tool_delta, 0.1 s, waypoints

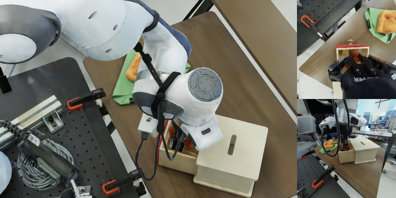R 84 1186 645, -9 97 22, 29 -18 94, 29. Camera 1265, 0 85 53, 100 -1 0

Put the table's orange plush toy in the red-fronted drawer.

R490504507499498499519
